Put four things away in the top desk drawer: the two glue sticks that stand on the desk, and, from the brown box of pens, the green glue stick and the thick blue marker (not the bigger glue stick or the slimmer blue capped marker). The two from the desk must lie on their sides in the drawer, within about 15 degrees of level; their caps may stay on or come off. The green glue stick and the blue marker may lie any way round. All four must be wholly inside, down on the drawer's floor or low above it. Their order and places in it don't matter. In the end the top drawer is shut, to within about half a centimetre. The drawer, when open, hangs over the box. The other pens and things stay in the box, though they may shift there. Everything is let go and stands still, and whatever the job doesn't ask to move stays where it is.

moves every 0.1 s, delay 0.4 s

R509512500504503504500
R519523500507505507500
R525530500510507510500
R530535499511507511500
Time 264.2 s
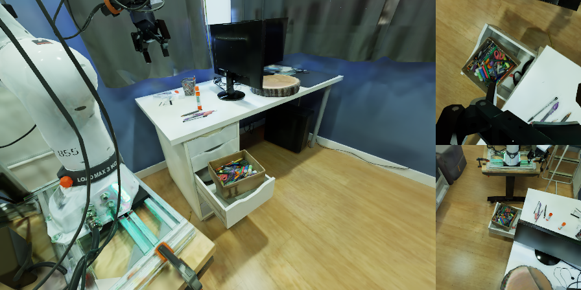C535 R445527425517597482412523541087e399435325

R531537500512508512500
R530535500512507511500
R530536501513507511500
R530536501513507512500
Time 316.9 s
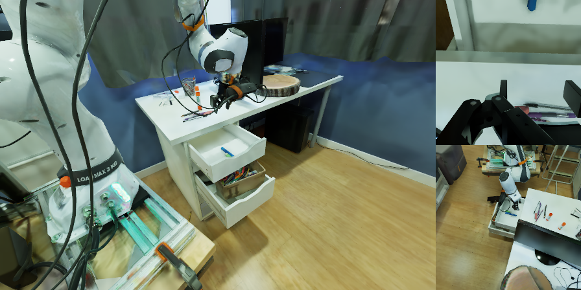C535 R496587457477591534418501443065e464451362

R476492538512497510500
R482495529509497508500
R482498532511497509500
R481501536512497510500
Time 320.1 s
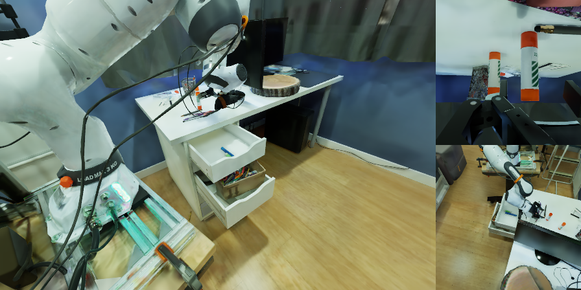C535 R473586499445549568422500437065e491487362

hold
hold
R493506508
R487512517
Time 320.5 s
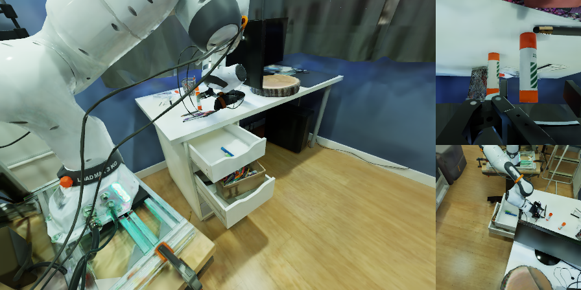C535 R473587499446550568422500437065e491488363

R487512517
R487515520499501500500
R491515520
R493514520
R497511516
R498510514
R500509513
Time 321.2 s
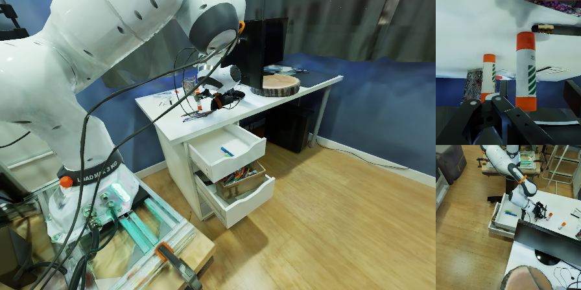C535 R467590503446551567423501437065e490490367

R500509512
R500509512
R499509511
R499508511
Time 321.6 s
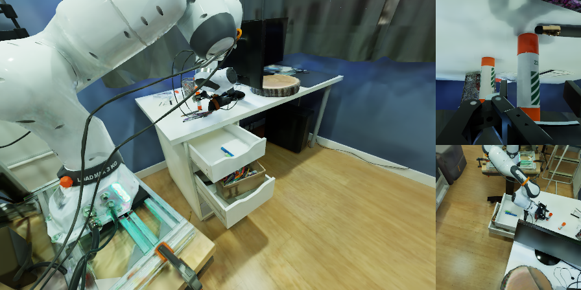C535 R464592507446551567422501437065e489493371

R499508511
R501507509
R503506507
R504504505499501501460
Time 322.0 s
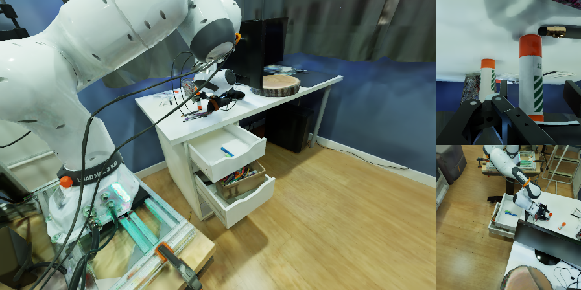C535 R463594509446551567422501437065e489494373

R505504504499501501460
R503503503499501501460
R501502502499500501460
R499500501499500501460
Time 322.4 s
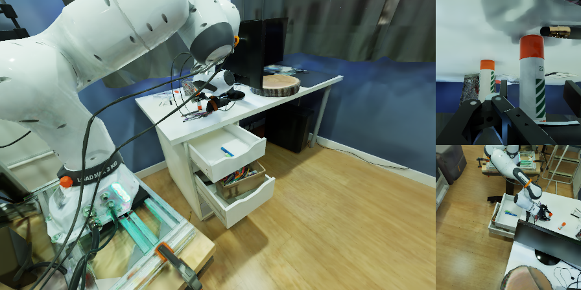C535 R462595510446551567422501437062e488496374

R499500500499500501467
R499499499500499501473
R499499499500499500473
R499499499500499500473
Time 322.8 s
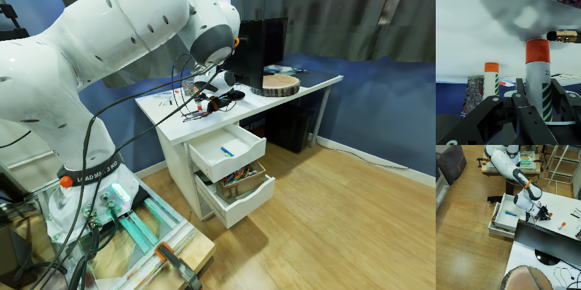C535 R463596511447551568421500438027e488496375

hold
hold
hold
hold
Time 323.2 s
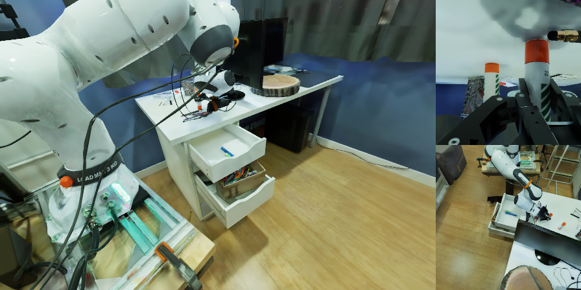C535 R463596511447551568422500438027e488496375

hold
hold
hold
hold
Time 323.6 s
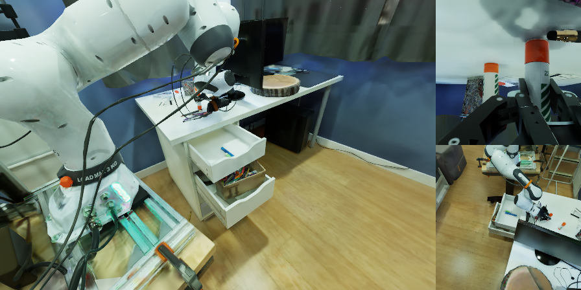C535 R463596511446551567422500438027e488496375

R505477492
R510456486
R514452472495500497490
R514457457491500494490
R511470447488500491490
R507484440485500489490
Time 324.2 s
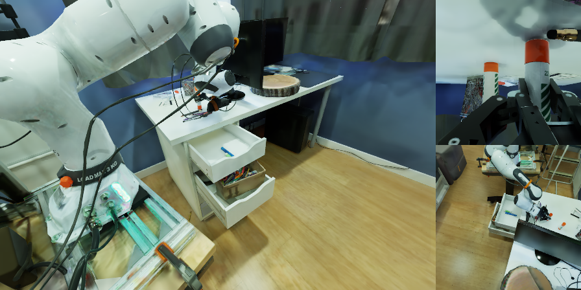C535 R464593512446550568422500438027e488493374

R506496436483500488490
R506503435482501488490
R508505435482501487490
R509504435482501487490
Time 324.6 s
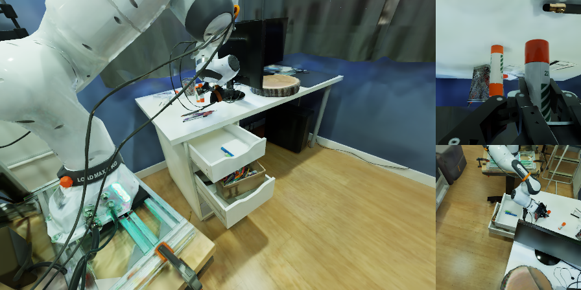C535 R470582503450557565421500439027e485480368

R509504436483501487490
R509504436483501487490
R509504437483501487490
R508504438483501487490
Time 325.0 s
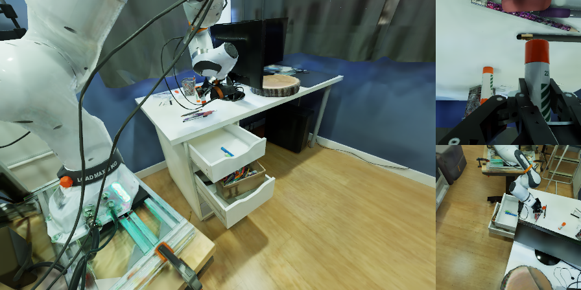C535 R473583489457571555421499439027e478466365

R508503439483501487490
R507502439483501487490
R507502440483501487490
R507504440483501487490
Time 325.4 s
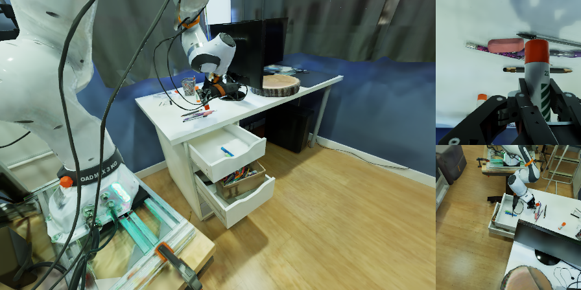C535 R477584473466583544420498440027e468455364

R507505440483501487490
R505506444484502488490
R505511446484502488490
R505515447483501487490
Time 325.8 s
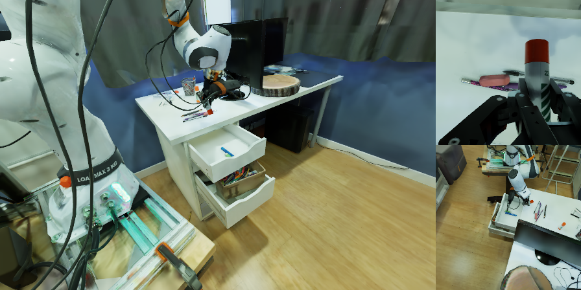C535 R481586459476592530419499441027e458447364

R503516454485501489490
R502522458485501490490
R502527460485501490490
R501526465486501491490
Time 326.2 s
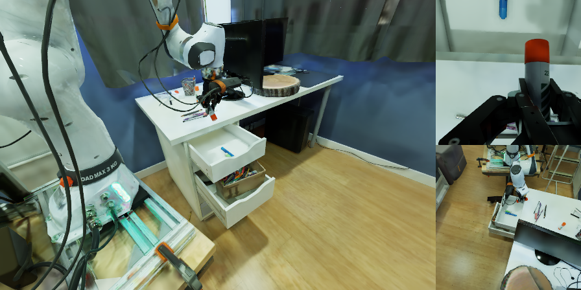C535 R486588444489598514418499442027e450443365

R499533470486501491490
R499540473486501492490
R498542478486501493490
R500548482486500493490
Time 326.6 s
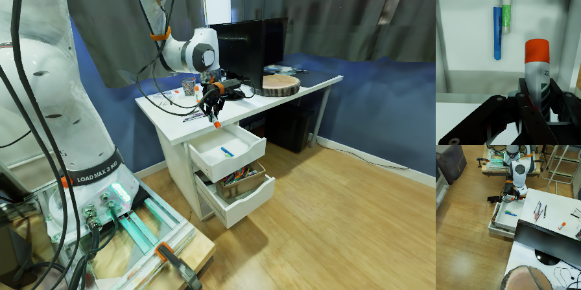C535 R489594433502600498418501443027e448443368

R502553486486500493490
R502556488486500493490
R501560491487500494490
R500562493489500495490
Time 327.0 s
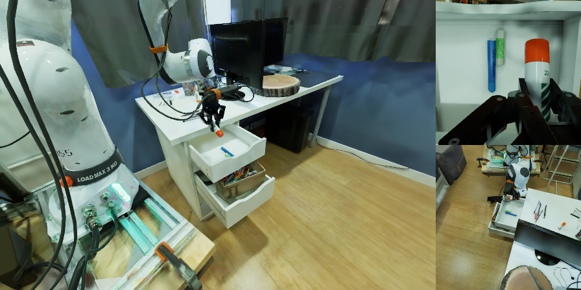C535 R491602425512598484417501444027e448447374

R498555495491500497490
R497553497494500499490
R495548498496499500490
R495544498
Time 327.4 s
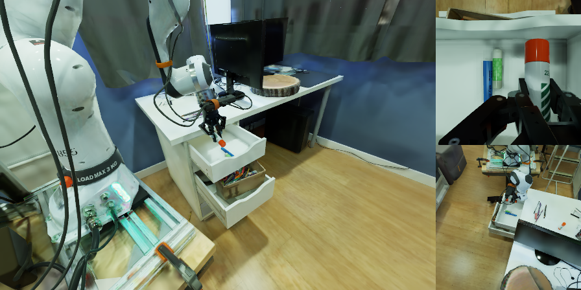C535 R493615421521594472416502445027e450455385

R493535498
R491532499
R490529499501499503490
R489528499501499503490
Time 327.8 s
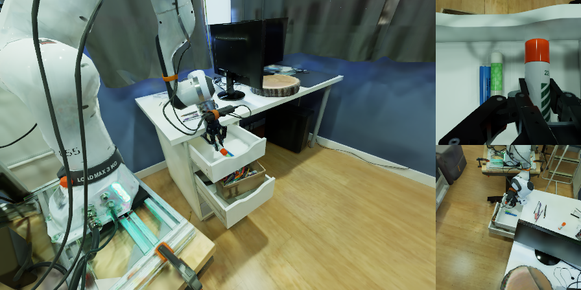C535 R494626421524591467416502445027e452464393

R489527499501499503490
R488526499502499503490
R488526500502499503490
R487526499502499504490
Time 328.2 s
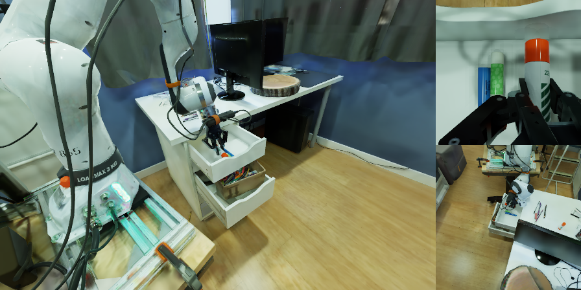C535 R495631421524591465416501445027e453469396

R487525499502499504490
R487522499502499504514
R487519498502499504513
R487516498502499503513
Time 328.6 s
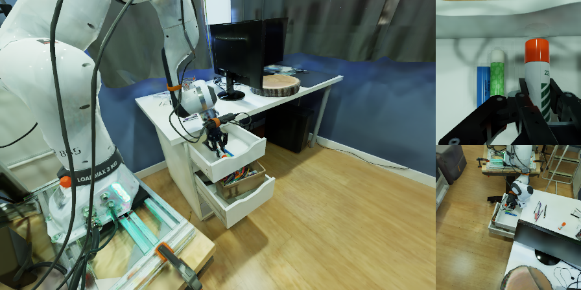C535 R495634421525590465416502445027e454472398

R487515498502499503506
R487515498501499504500
R486515498501499504500
R488513497501499504500
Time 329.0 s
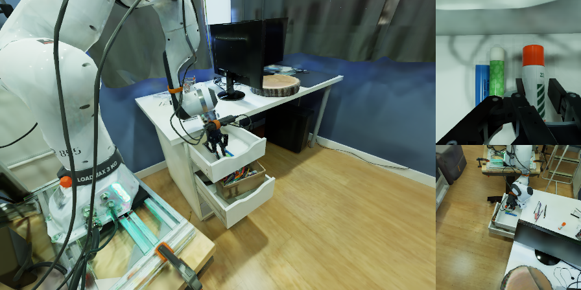C535 R495636421524591465416502445040e454474399

R490510498501499503500
R494505499
R497500500
R499498500
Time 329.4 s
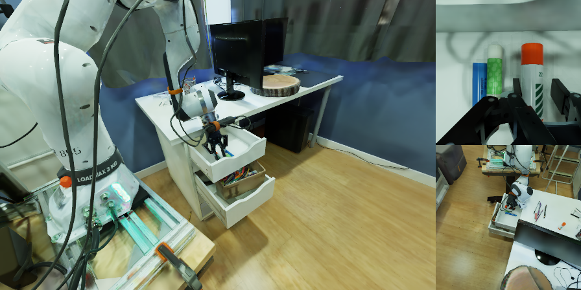C535 R494639421523591466416501445039e455475400

R500497500
R500497500
R500497500
R501497500
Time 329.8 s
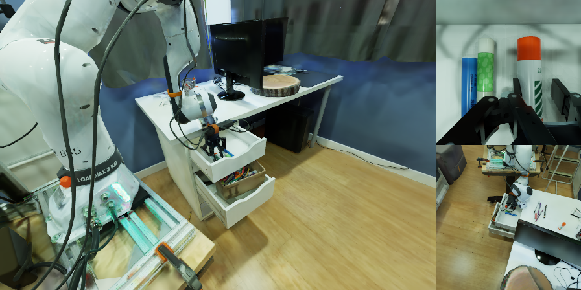C535 R492641421522592467417500445039e455476400

R501497499
R501497499
R500497499
R500498499
R499499498
R499499498
R499499498
hold
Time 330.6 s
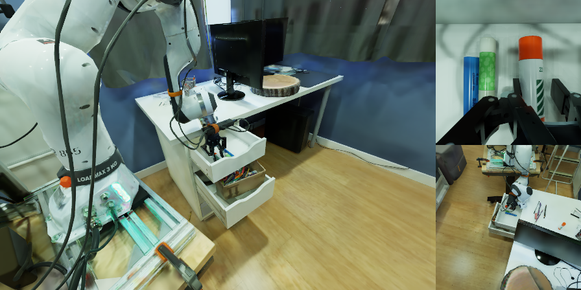C535 R492640421522592467417500445039e455476400

hold
hold
hold
R500477499503500502500
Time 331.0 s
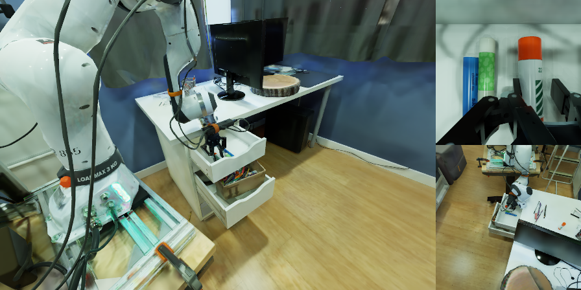C535 R492640421522592467417500444039e455475399

R500455499507500505500
R500434501511501507500
R499421501513501509500
R495419510516501511526
R490422519519500512526
R487434532521499514523
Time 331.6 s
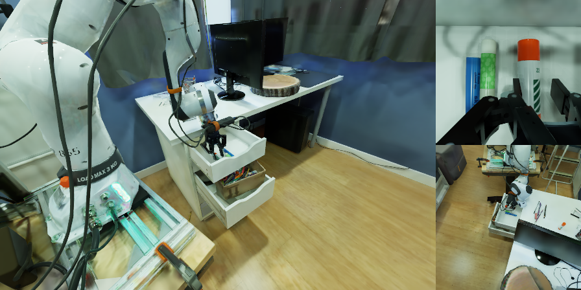C535 R493632422519594471417499444039e456468393

R486444541522499514514
R486453548522499515500
R487459553522499515500
R488462556523498515500
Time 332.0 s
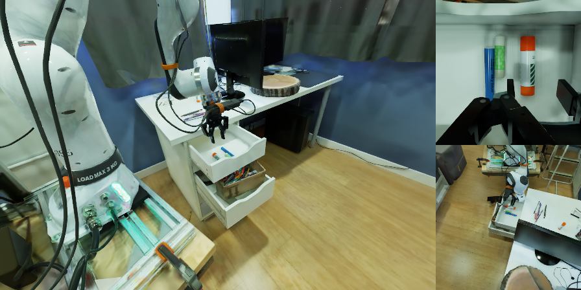C535 R492609427507599487417499444061e456453377

R490463559523499514500
R493468558521499513500
R494473557519500513500
R494479555518500513500
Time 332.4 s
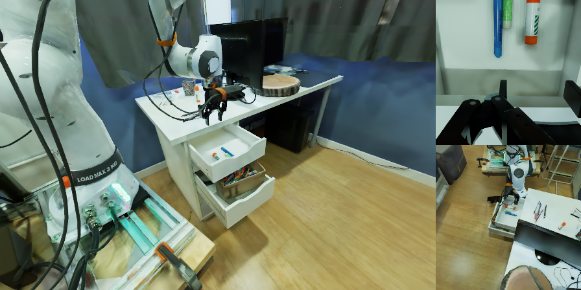C535 R487594441491599509418498442066e456447365

R492485557517500513500
R492488558516500514500
R491489561516500514500
R494493548513501512500
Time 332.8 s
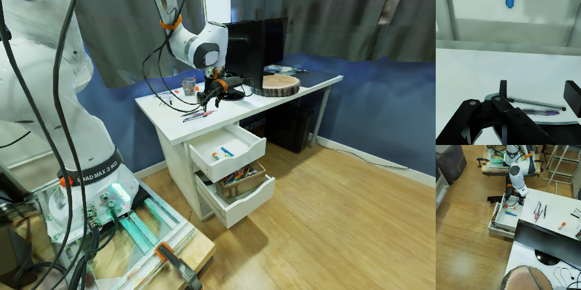C535 R485584455481595526420501441066e459447360

R494496549513501512500
R494498551513501512500
R492498558514501512500
R495499548511501510500
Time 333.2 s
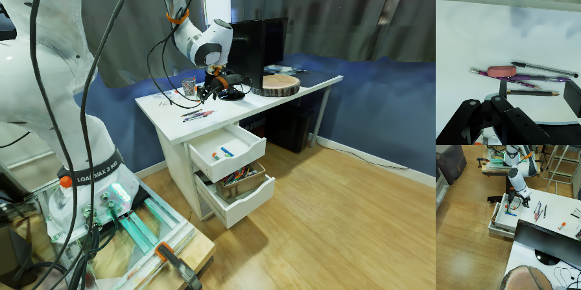C535 R481580468472588538421501439066e466451358

R495503550511502510500
R493507553511502510500
R490509560512502510500
R492510551510502509500
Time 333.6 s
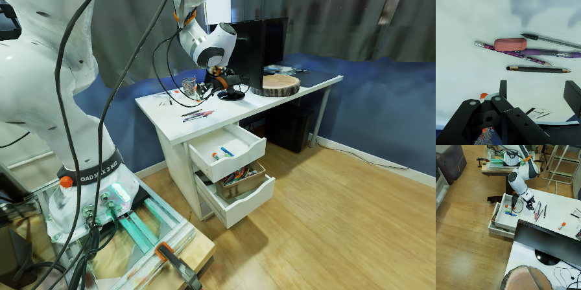C535 R479578478464582546422500438066e474458359

R492513552509502509500
R493514554509502509500
R492515559510502509500
R493515549508503507500
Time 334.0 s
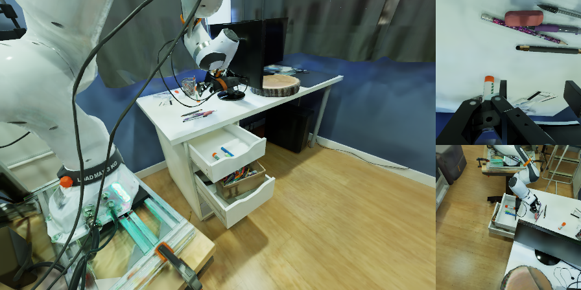C535 R476578489459575552422501437066e480466361

R492517550508503508500
R492518552508502508500
R492518555509502509500
R493518548507502508500
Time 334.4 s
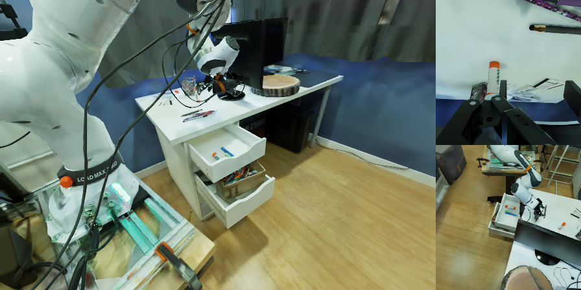C535 R473580501454568557423501437066e484476366

R493519544507502507500
R494519539506502507500
R495518535505502506500
R495517532504502506500
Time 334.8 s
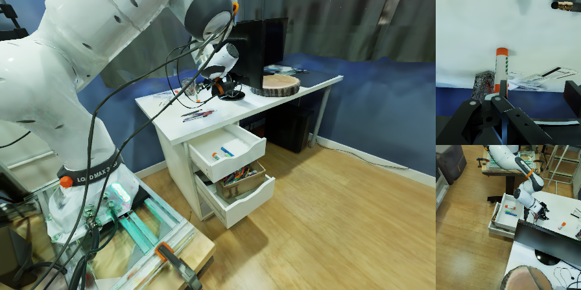C535 R470581512450561561423501437066e486485371

R495517528503501505500
R495517524502501504500
R495517521501501504500
R495516520501501504500
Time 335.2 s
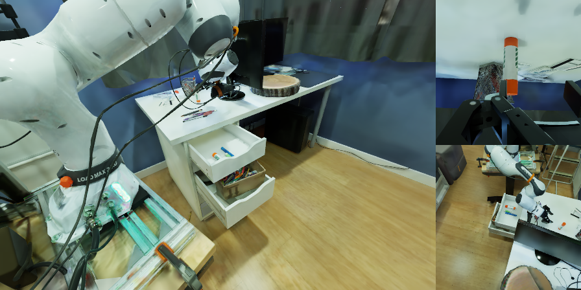C535 R469582519448556565422501437066e487493375

R494516519501500504500
R494516518501500504500
R494517515500500504500
R495517512500500503500
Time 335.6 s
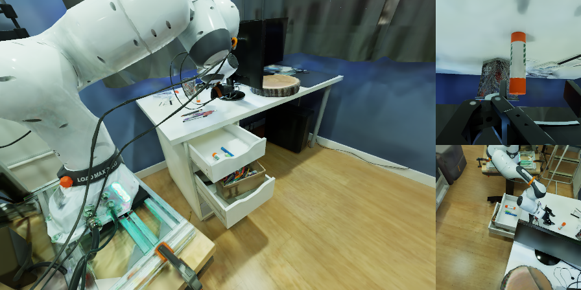C535 R469583524448553567422502438066e487498378

R495516509
R495515508
R495515507
R495515507
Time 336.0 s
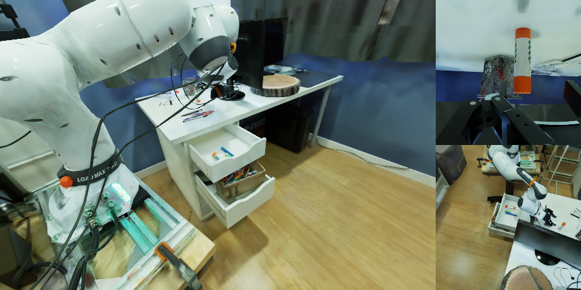C535 R468583526447551568422502438066e487500379

R496514506
R498512505
R500508502
R502503500
